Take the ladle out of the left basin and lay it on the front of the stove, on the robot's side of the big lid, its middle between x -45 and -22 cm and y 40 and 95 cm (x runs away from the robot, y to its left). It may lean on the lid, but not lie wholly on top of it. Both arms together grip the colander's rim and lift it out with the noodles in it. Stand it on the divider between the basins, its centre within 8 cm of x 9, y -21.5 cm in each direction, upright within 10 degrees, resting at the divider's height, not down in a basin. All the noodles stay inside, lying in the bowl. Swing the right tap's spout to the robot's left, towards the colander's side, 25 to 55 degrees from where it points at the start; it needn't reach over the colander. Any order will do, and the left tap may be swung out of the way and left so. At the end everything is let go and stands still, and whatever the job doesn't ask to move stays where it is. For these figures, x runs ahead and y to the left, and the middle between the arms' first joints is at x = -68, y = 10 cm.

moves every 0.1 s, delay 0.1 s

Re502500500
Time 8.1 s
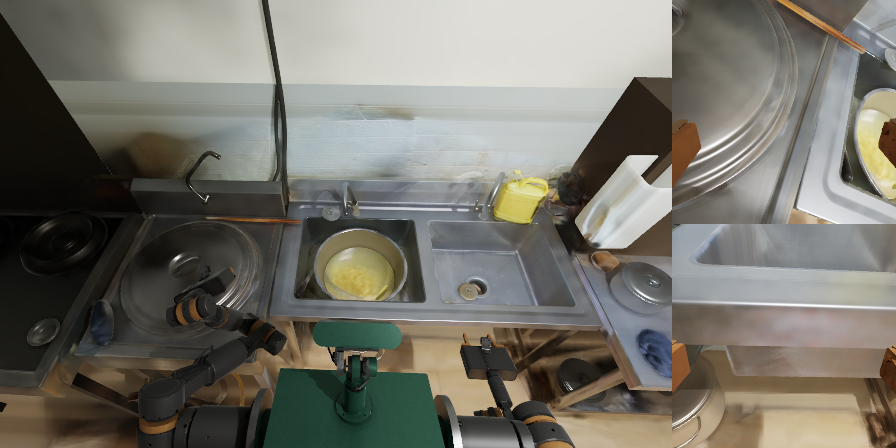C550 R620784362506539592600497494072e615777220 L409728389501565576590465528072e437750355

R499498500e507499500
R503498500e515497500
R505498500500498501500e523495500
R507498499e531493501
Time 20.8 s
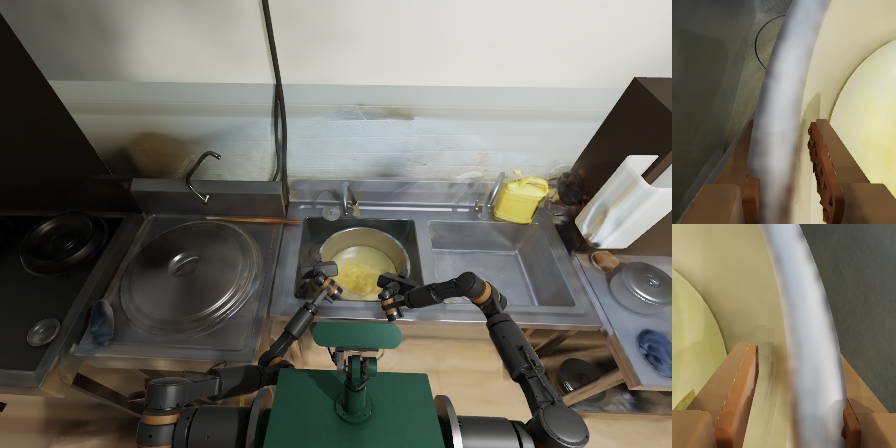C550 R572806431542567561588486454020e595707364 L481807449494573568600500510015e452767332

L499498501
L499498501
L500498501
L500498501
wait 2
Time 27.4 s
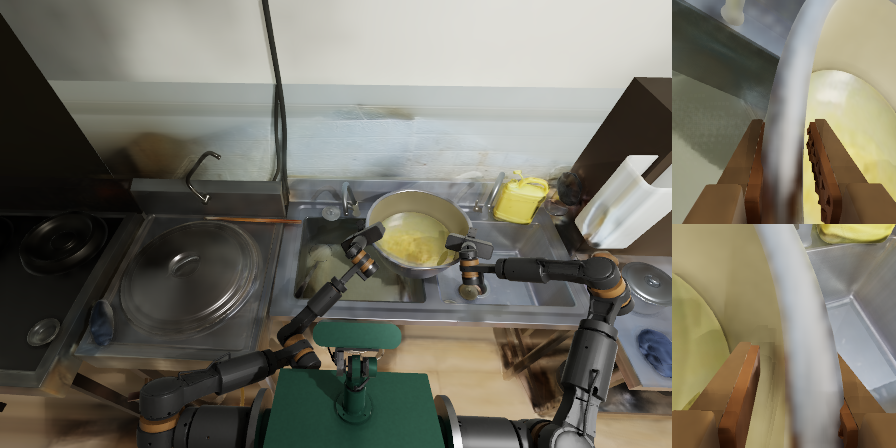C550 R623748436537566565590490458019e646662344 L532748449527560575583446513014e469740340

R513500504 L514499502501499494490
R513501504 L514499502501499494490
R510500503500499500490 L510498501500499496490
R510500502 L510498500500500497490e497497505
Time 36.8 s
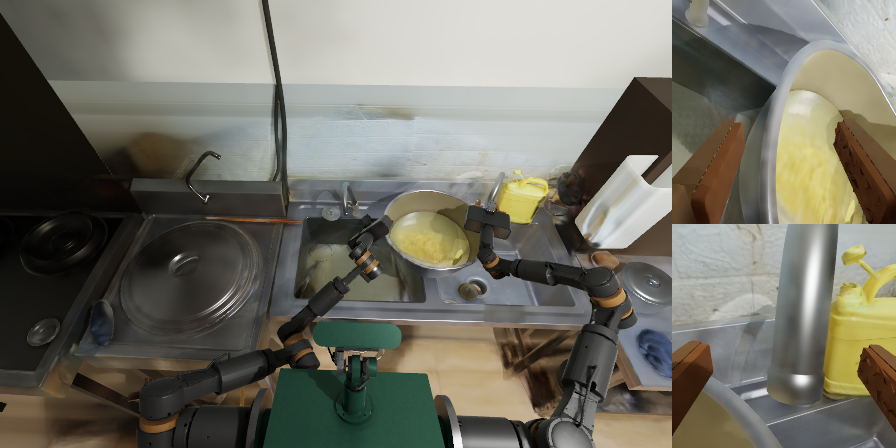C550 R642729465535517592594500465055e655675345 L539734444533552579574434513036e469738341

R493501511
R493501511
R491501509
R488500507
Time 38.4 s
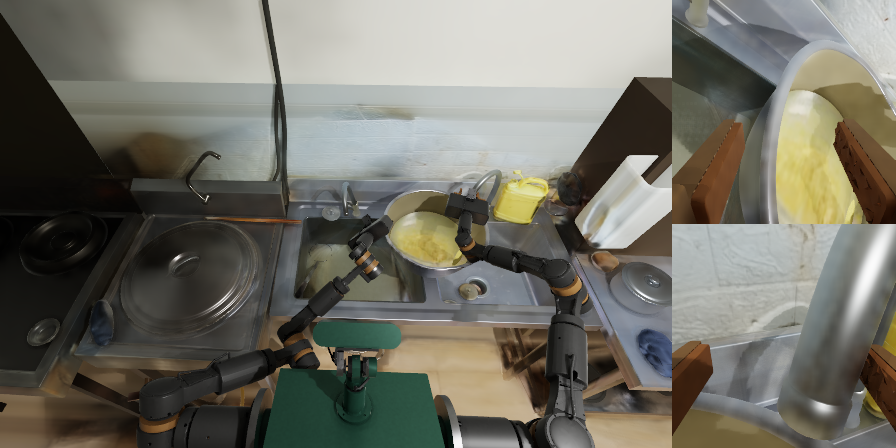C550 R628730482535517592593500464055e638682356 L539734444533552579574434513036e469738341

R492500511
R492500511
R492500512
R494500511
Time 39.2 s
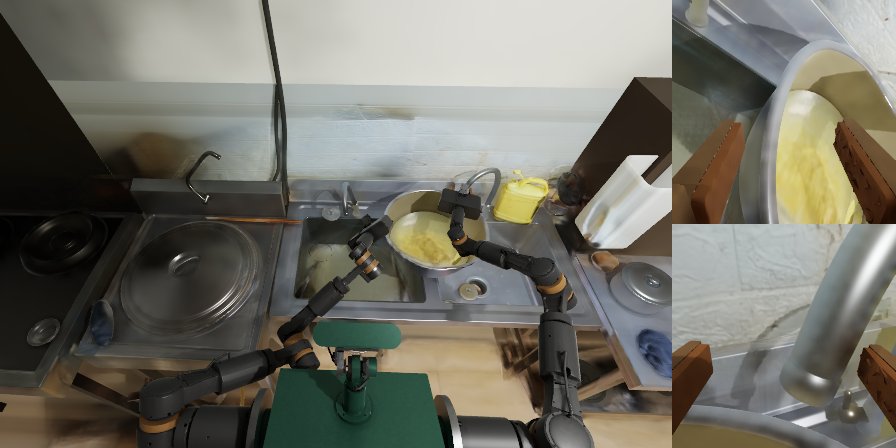C550 R623729487534518592594501465055e633684359 L539734444533552579574434513036e469738341

R498490488
R496482480
R494474475
R492470473
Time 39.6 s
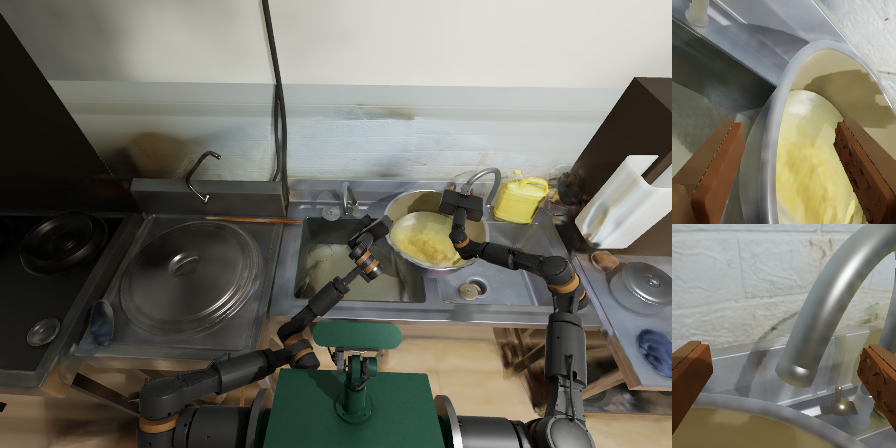C550 R621724480534518592594501465055e636677355 L539734444533552579574434513036e469738341

R489469472
R490469472
R493476479
R495483486
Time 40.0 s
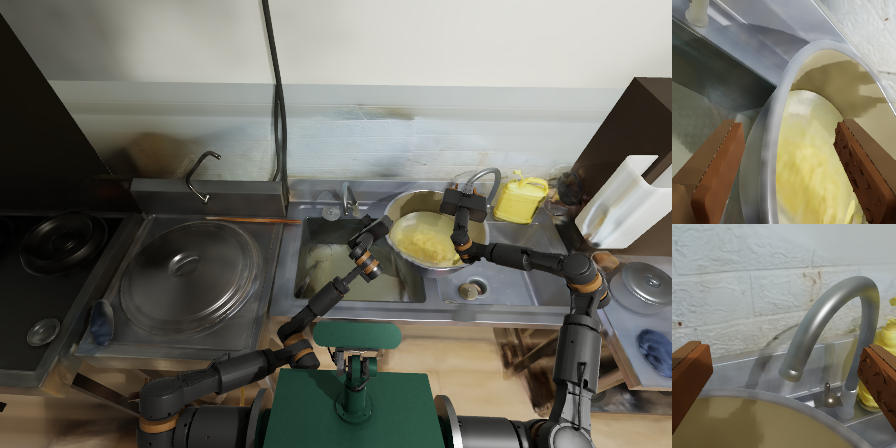C550 R617712469534518592594501465055e639666350 L539734444533552579574434513036e469738341

R498491492
R499498498
hold
hold
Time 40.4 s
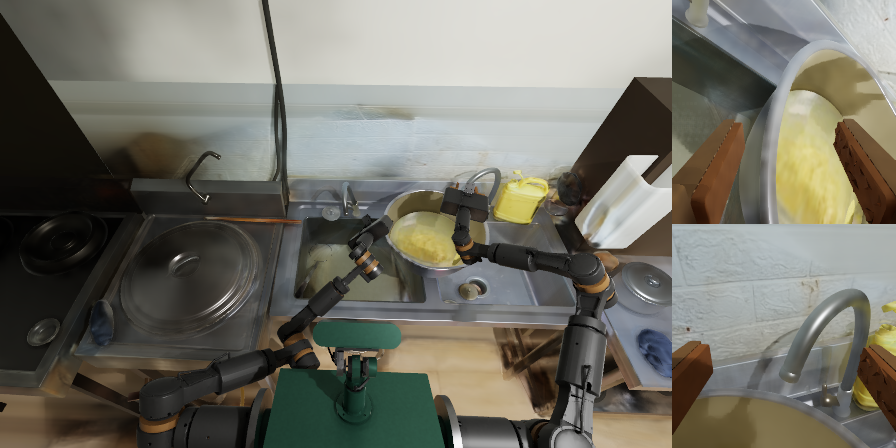C550 R616708466534517592594501465055e640663348 L539734444533552579574434513036e469738341

hold
L497503500499501501500e499502500
L488515499497501506500e495503502
L476529498494502513500e491505505
L465541497490504518500e487506507
L456549493487505521500e484507509
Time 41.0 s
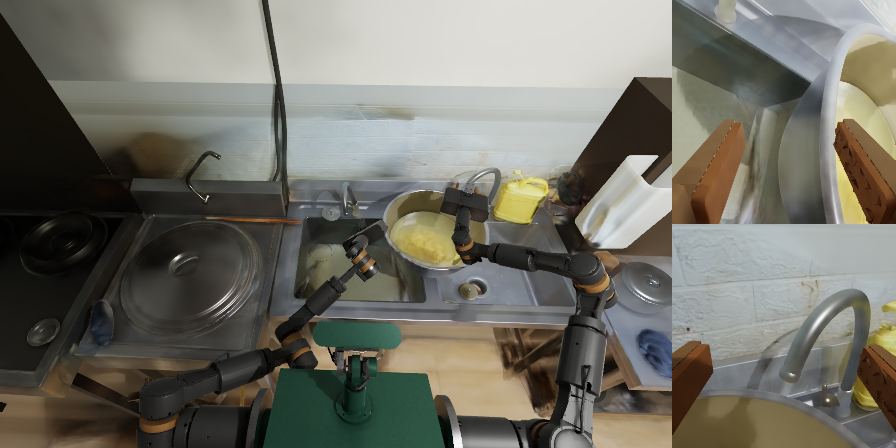C550 R616708466534517592594501465055e640663348 L533741444529559575581443514036e467740342

L447552488485507524500e481509510
L443551482482510524500e479509510
L439549477480512524500e477509511
L439543473479514523500e477508510
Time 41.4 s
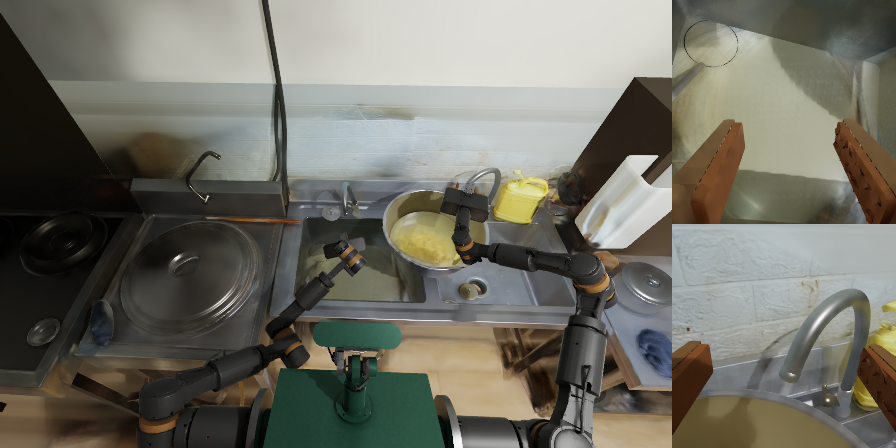C550 R616708466534517592594501465055e640663348 L508766437508584553598485509036e458743348

L440536470478515520500e477507509
L444527469479514516500e478507508
L452520471481513513500e481506507
L461514475484511510500e484503506
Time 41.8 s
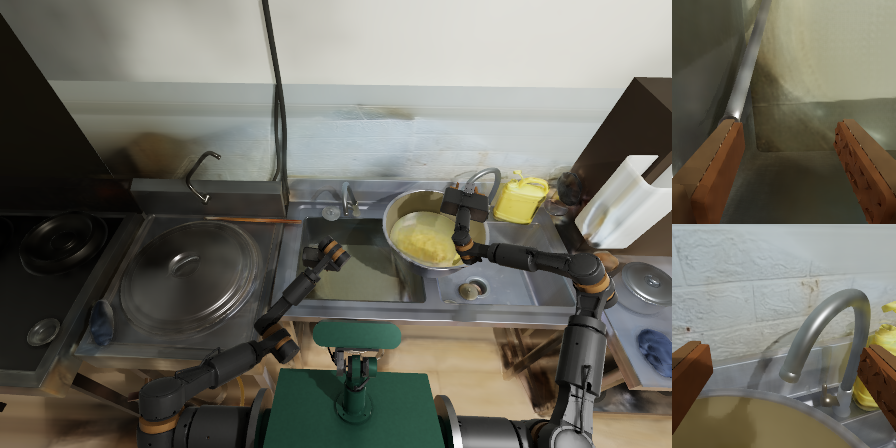C550 R616708466534517592594501465055e640663348 L483780425489596525598514486036e449746352

L471508482488509507500e488502505
L483504490493505504500e493500503
L494501497497502501500e498499501
hold
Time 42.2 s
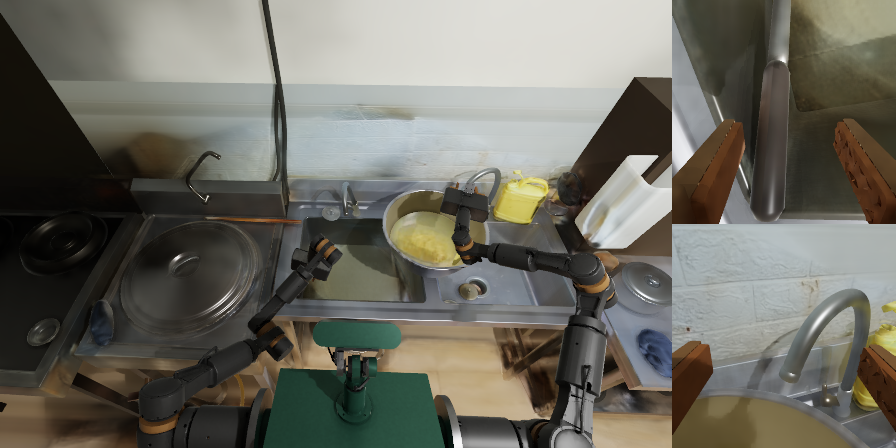C550 R616708466534517592594501465055e640663348 L472783418482598512594520472036e445748353

hold
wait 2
L498506500
L497512500500501500500
L497513500500502500500
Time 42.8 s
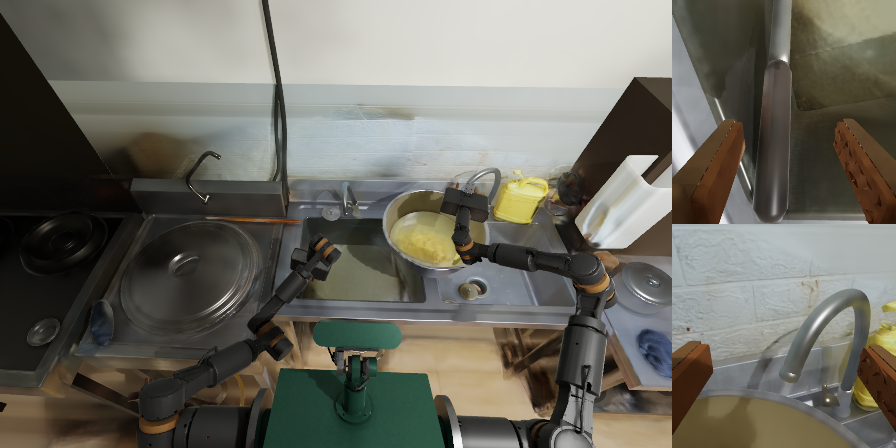C550 R616708466534517592594501465055e640663348 L472785418483598511594520472036e444748353

L496514500500502500500
L497512500
L497512500
L497511500
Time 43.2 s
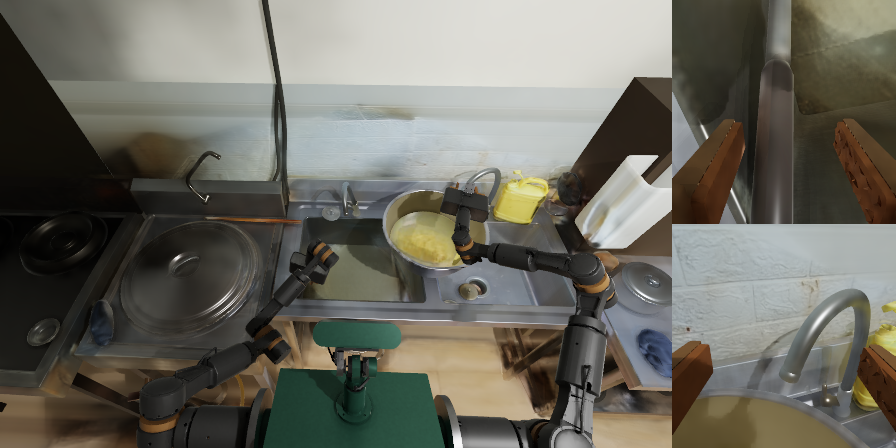C550 R616708466534517592594501465055e640663348 L471790418483598511593520470036e443751352

L497511500e503506495
L498510501e504504495
L500510500
L499508501
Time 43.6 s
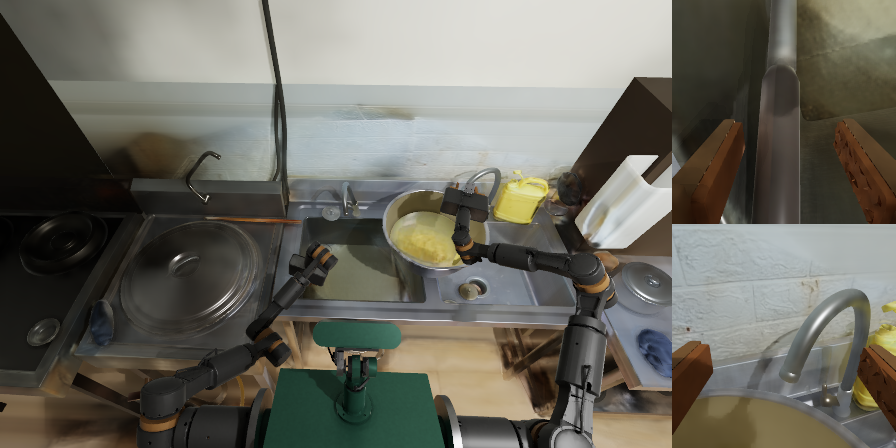C550 R616708466534517592594501465055e640663348 L469794419483598512593520470036e443754351

L499507501
L499506500
L498506500
L498506500
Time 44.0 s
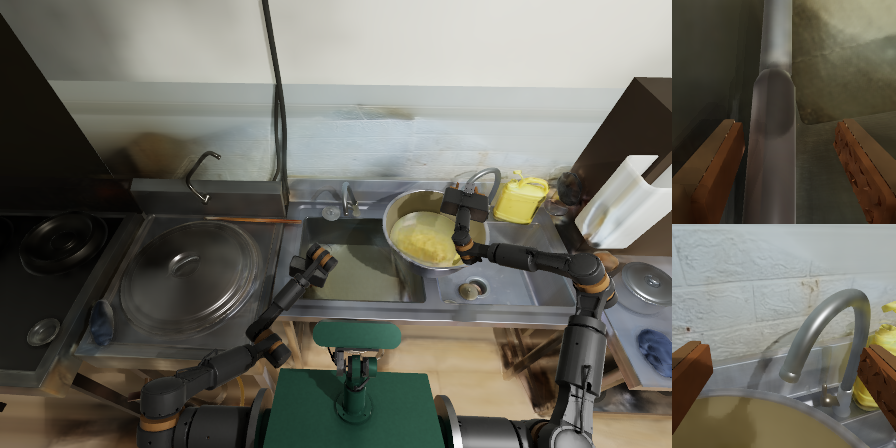C550 R616708466534517592594501465055e640663348 L469797419483598512593520470036e442755350

L499505500
L499504500
L499504501
L499504501e505501497
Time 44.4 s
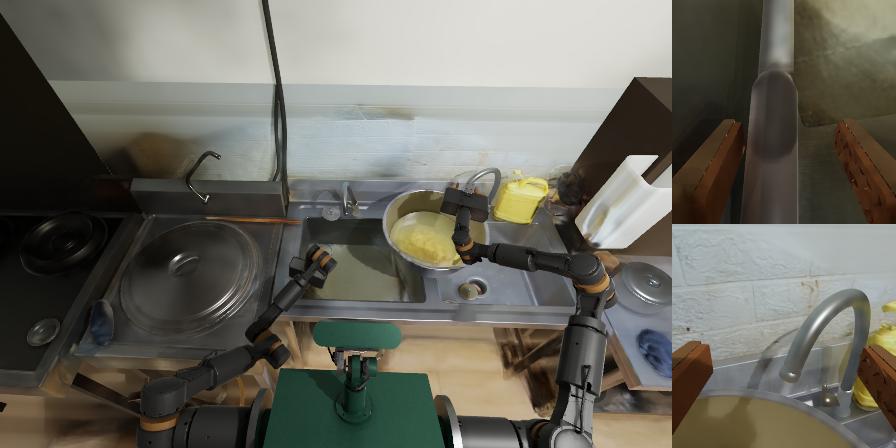C550 R616708466534517592594501465055e640663348 L469799420483598512593520470036e442755350

L499503500e505502496
L501503499
L500503500
L500503500
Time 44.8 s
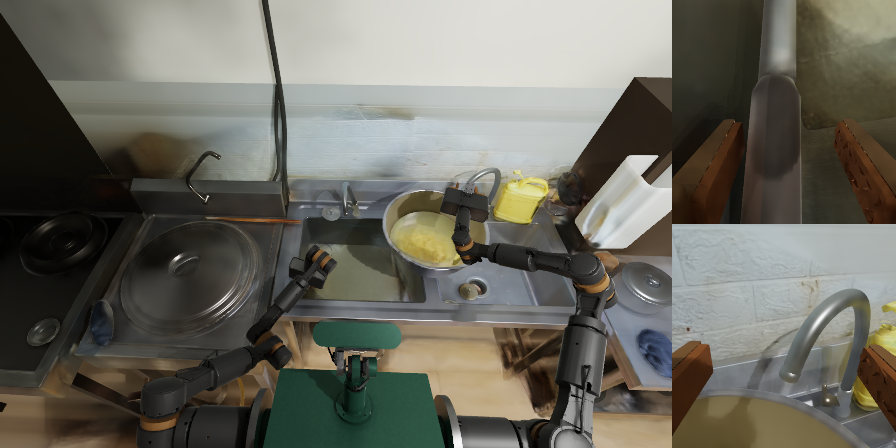C550 R616708466534517592594501465055e640663348 L469800420483598512593520470036e443756349

hold
L499502500
L499502501
L499503500
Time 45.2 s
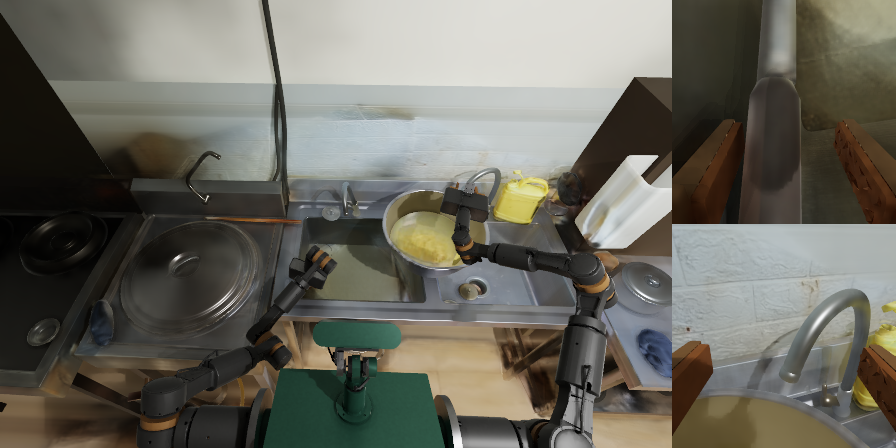C550 R616708466534517592594501465055e640663348 L469801420483598512593520470036e443756349

L500502500
L500502500
L499502500
L499503500
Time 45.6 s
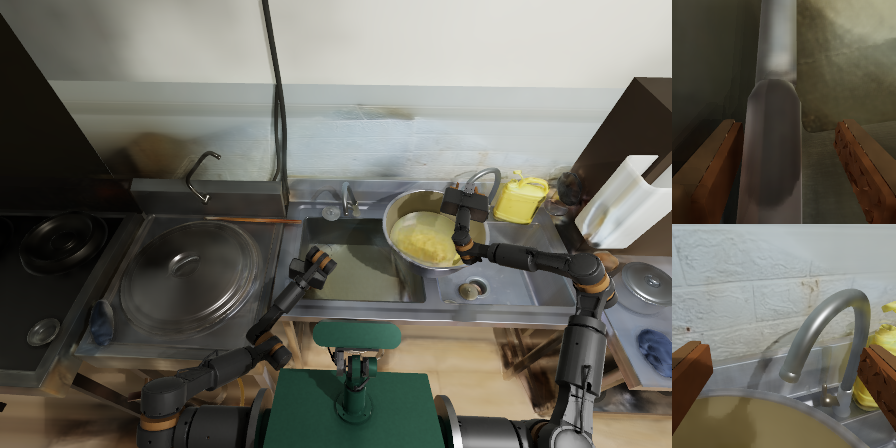C550 R616708466534517592594501465055e640663348 L468802420483598512593520470036e443756349

L500503500
L500501500500501500464
L500500500500501500464
L500501500500500500473e505500498
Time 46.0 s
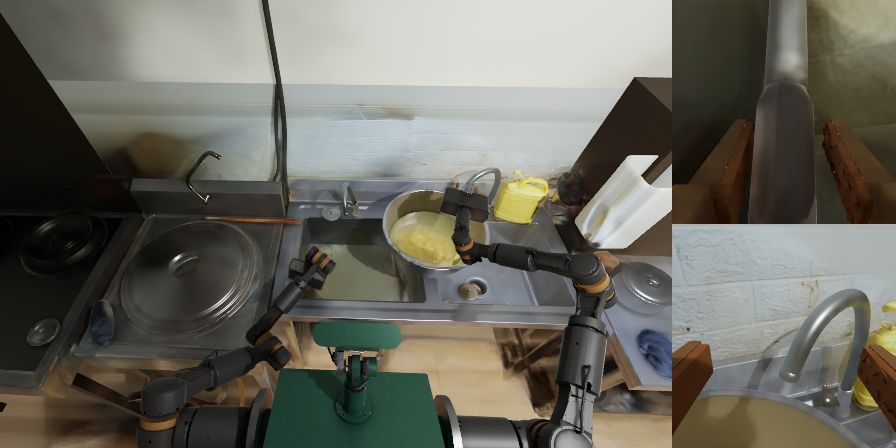C550 R616708466534517592594501465055e640663348 L468803420482598512593520469027e442757348

L500501500500500500478e505500498
L501501499500500500478
L500500500500500500478
hold
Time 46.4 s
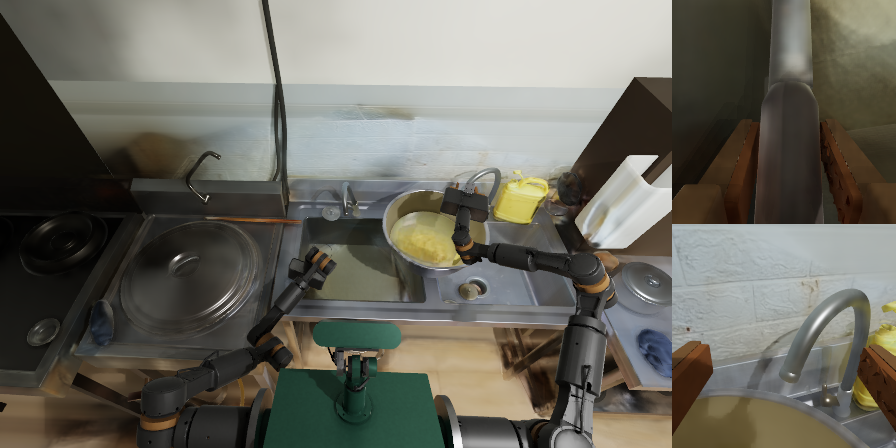C550 R616708466534517592594501465055e640663348 L468803421482598512593521469022e443757348

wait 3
L501493500
L502486500
L502481497
L502479493
L501476490
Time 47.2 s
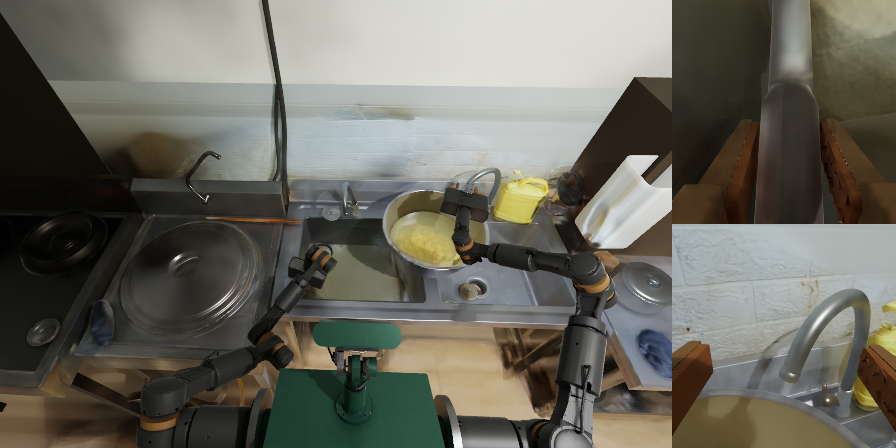C550 R616708466534517592594501465055e640663348 L468798419483598511593520469022e444756348

L501474489502500500490
L498472487506501499490
L495471485508503498490
L492469484511505497490
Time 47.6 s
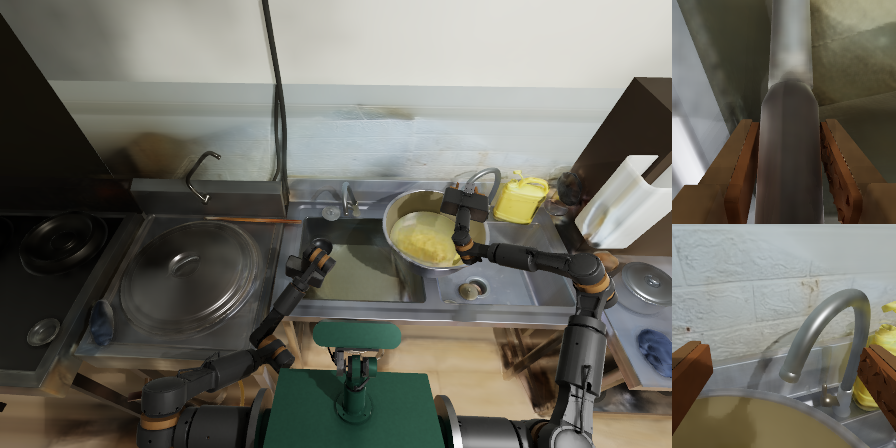C550 R616708466534517592594501465055e640663348 L467786414484597517593521469022e445758346

L489468484513507497490
L484468483514509497490
L481467483514510496490
L476468485513511495490
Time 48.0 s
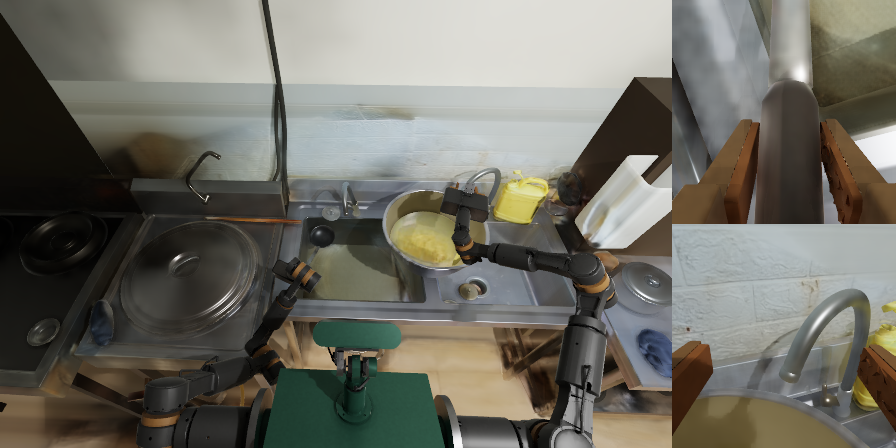C550 R616708466534517592594501465055e640663348 L461771406492593537590522462022e439766342

L473466487513511495490
L471467490511511495490
L468466491510513495490
L467466494508513495490
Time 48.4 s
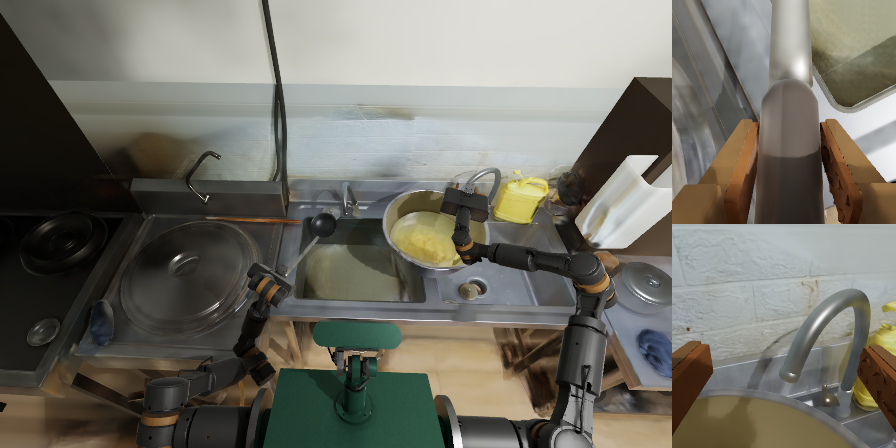C550 R616708466534517592594501465055e640663348 L449757401508585552583523450022e429769343

L467466497507513496490
L467466498506513496490
L466466500505513496490
L468467501504512497490
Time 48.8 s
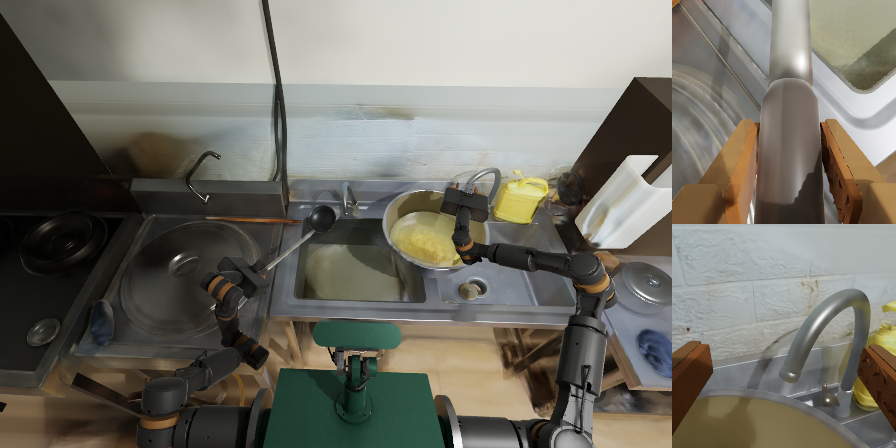C550 R616708466534517592594501465055e640663348 L435743400525579556572523435022e421763350

L468467501503511498490
L481480501502506498490
L494493501
hold
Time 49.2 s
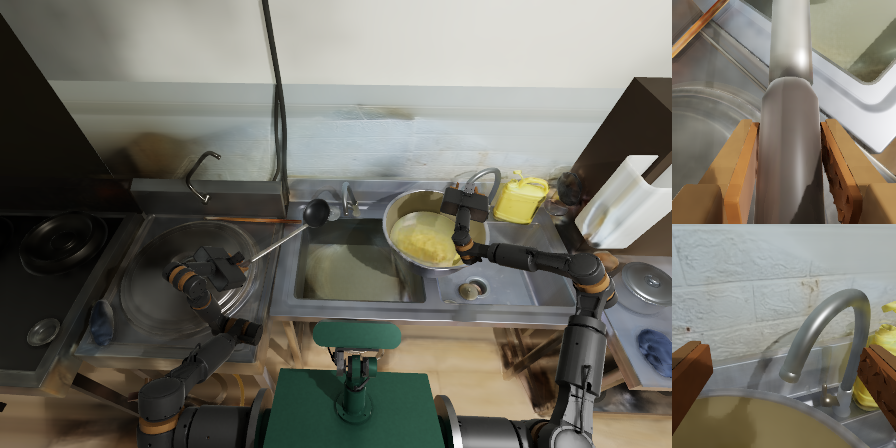C550 R616708466534517592594501465055e640663348 L425733401534576555565523428022e416754357

hold
hold
L497502500500501501490e497501499
L490508500499502502490e488506496
L481515498499504502490e477511492
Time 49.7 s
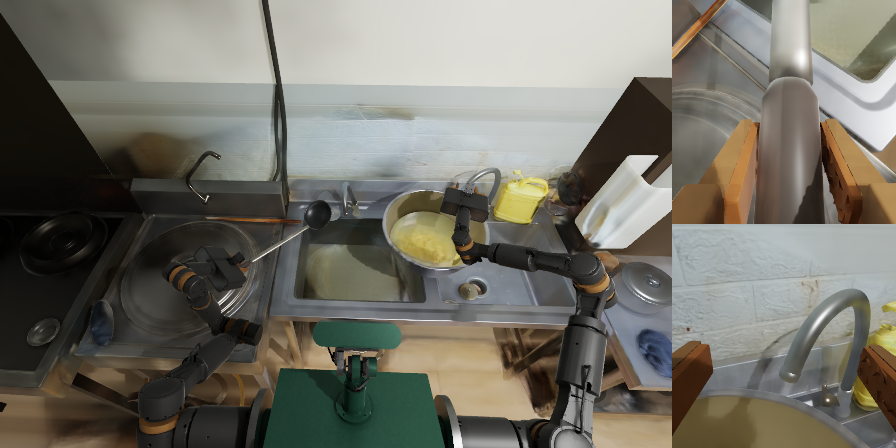C550 R616708466534517592594501465055e640663348 L424734401535576554563524426022e414755356

L472522495499506503490e467516487
L464526492498508504490e458518482
L459526487498509505490e452517477
L456523483500509504490e448516472
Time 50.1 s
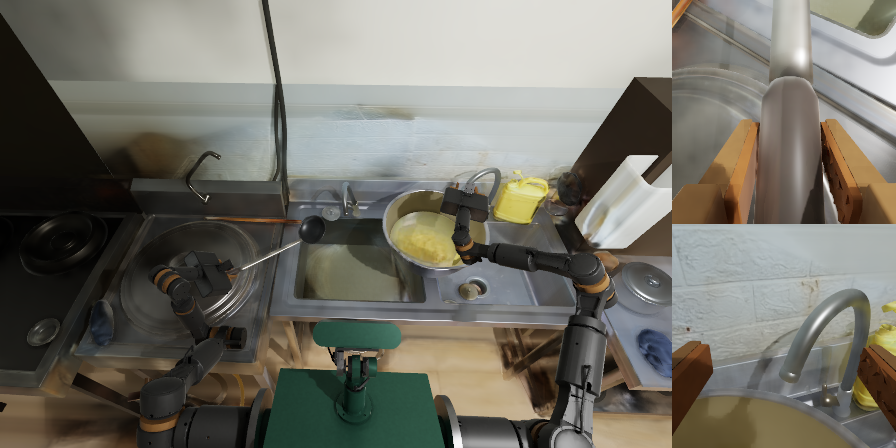C550 R616708466534517592594501465055e640663348 L414742399537578550555525420022e402761352

L455520480501510504490e446513467
L455515476501510504490e446509465
L458508474502510504490e448504464
L462502474503509505490e452499464
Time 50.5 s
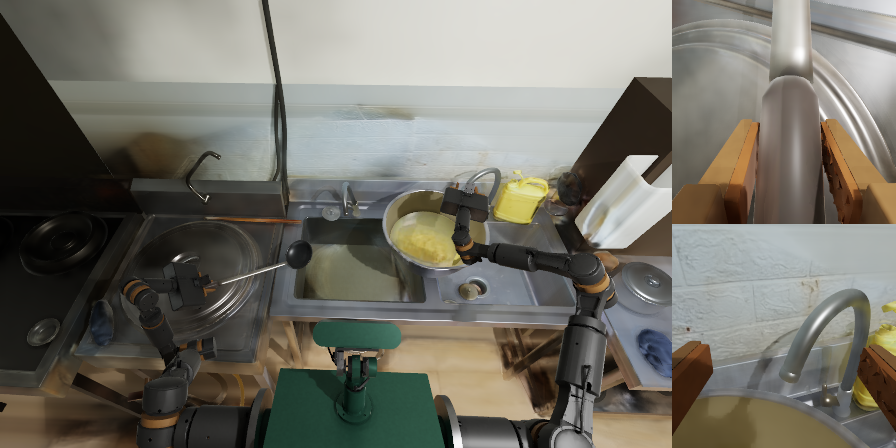C550 R616708466534517592594501465055e640663348 L396750392540580545539529413022e379766340

L469498475504509504490e458496466
L475495477504509504490e464494470
L480493481504507503490e471492475
L486494486503505502490e480493482
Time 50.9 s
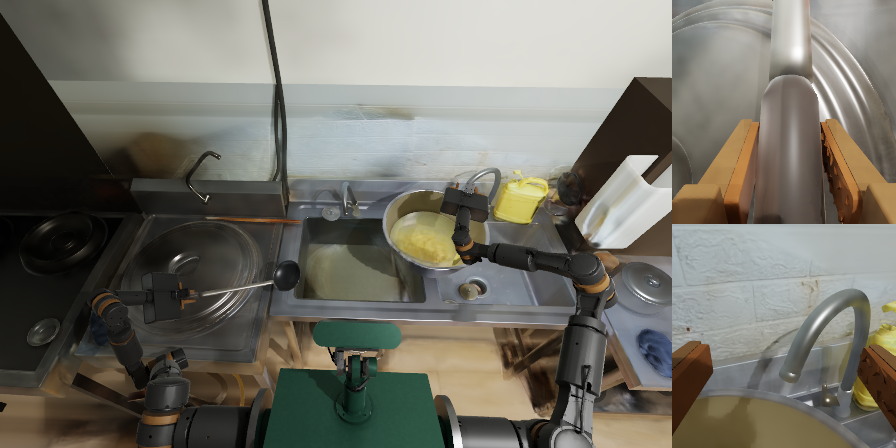C550 R616708466534517592594501465055e640663348 L383749382542579544523537410022e360765326

L492496491501503502490e488495490
L497498497e495498497
hold
hold
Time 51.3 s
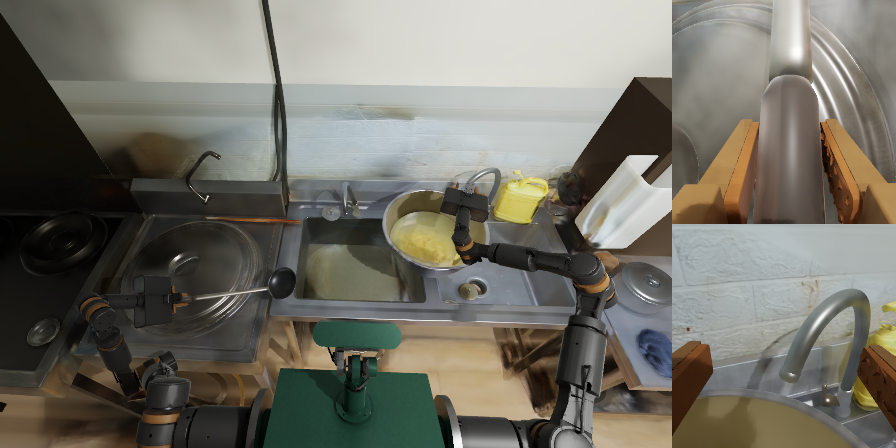C550 R616708466534517592594501465055e640663348 L379747378543579544518540410022e354763322

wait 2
L497505498499501499490e499502495
L487518491496503498490e494504482
L475532481492505497490e487505465
L466540472489507496490e481503453
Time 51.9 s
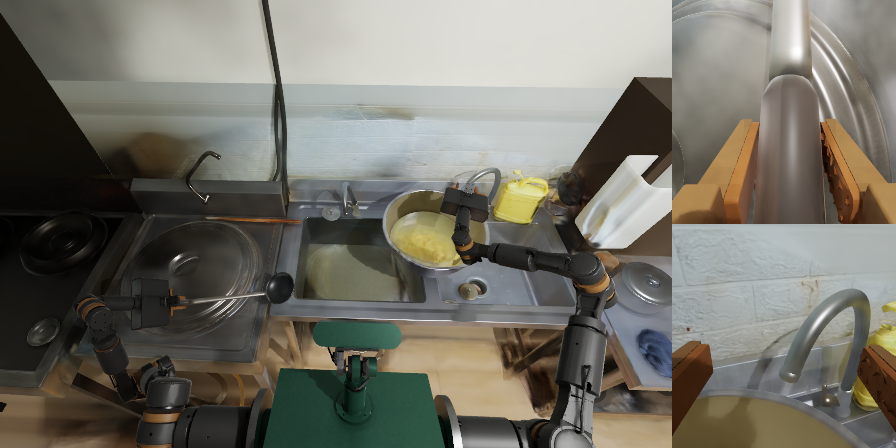C550 R616708466534517592594501465055e640663348 L375752375546580539515536408022e352764316

L459541465490507494490e479498446
L456536462492506493490e480494445
L457529462495505493490e481488448
L462520466498503494490e484486456
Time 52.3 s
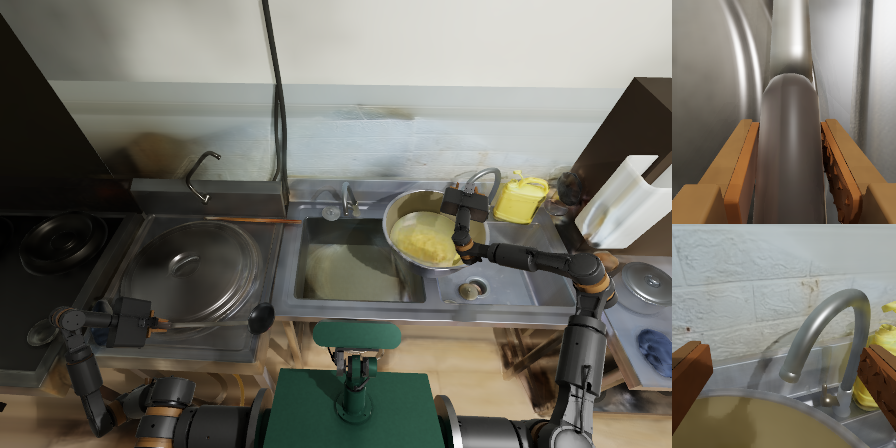C550 R616708466534517592594501465055e640663348 L358767362557579524506525403022e343763296

L469513473499501496490e488486467
L481506484e492490481
L493502493e497496493
L499501498
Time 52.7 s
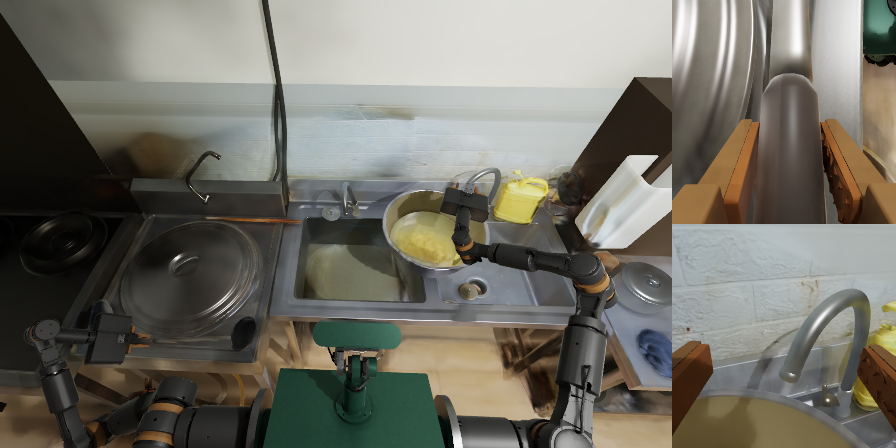C550 R616708466534517592594501465055e640663348 L347772354561576522506523403022e338758284

hold
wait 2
L500504500
L500508500
L501509500
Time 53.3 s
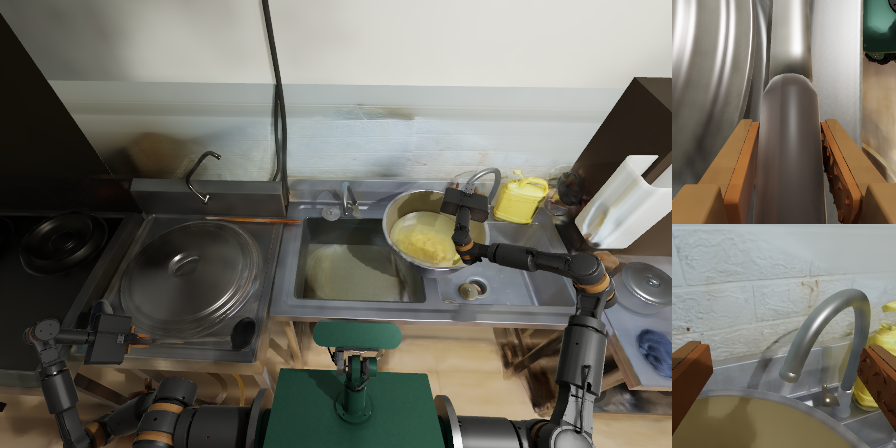C550 R616708466534517592594501465055e640663348 L346772353561576522506524403022e338758283

L500508500
L500507500
L501506500
L500506499
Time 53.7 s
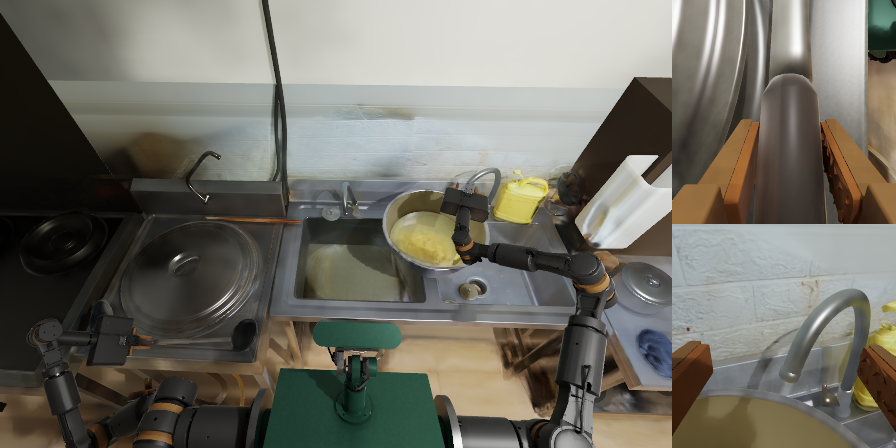C550 R616708466534517592594501465055e640663348 L346775354561576522506524403022e339759282

L500506499
L500504500
L500503500
L500504500
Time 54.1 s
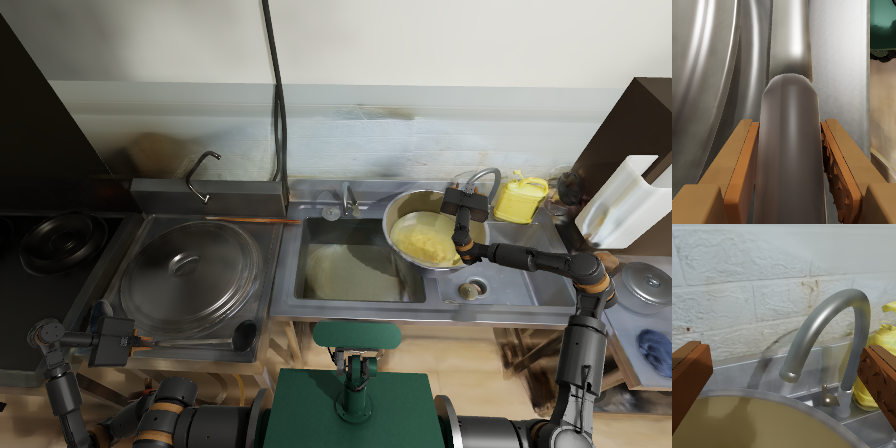C550 R616708466534517592594501465055e640663348 L346777353561576522506524403022e340760282

L500504500
L501503500
L501503500
L500503500
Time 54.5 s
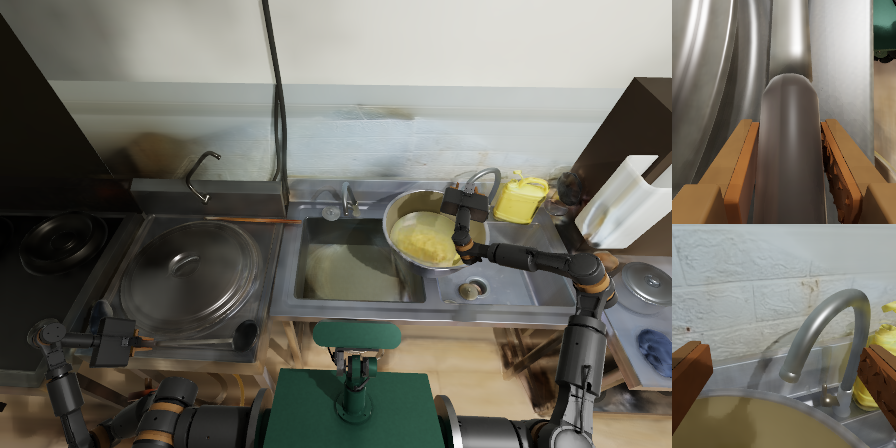C550 R616708466534517592594501465055e640663348 L346779354561576522506524403022e340761282

L500503500
L500502499
L500502499
L500503500
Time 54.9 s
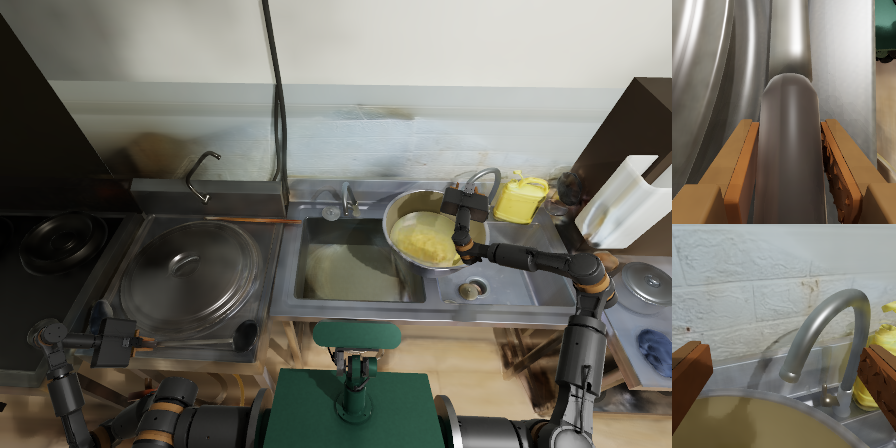C550 R616708466534517592594501465055e640663348 L347780353561576522506524403022e340761281

L500503500
L500503500
L500502500
L500502500
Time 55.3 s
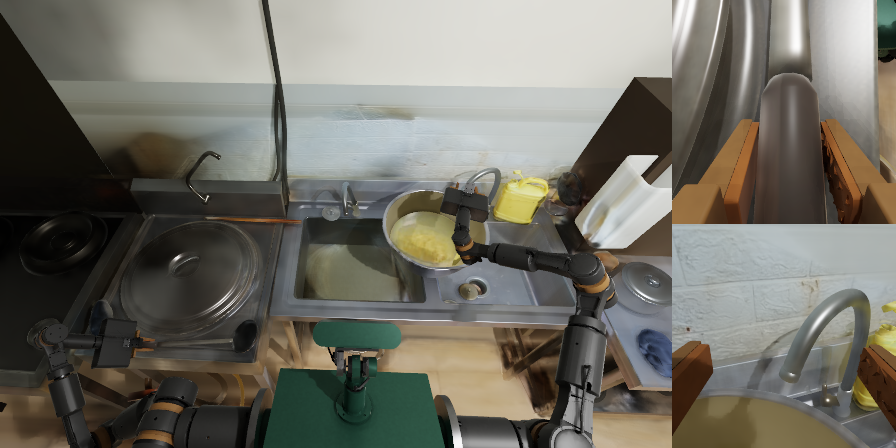C550 R616708466534517592594501465055e640663348 L346781354561576522506524403022e341762281

L500503500
L500502499
hold
hold
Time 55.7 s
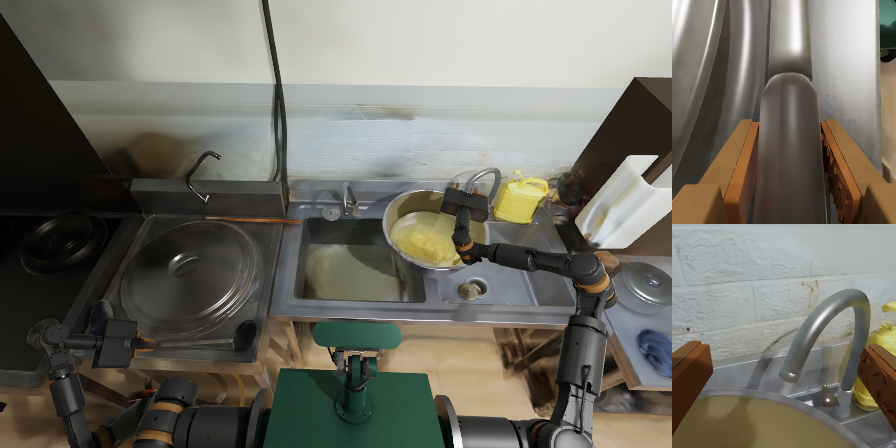C550 R616708466534517592594501465055e640663348 L346781354561576522506524403022e341762281

hold
hold
L500501500500501500514
L500501500500501500514
L500500500500500500511
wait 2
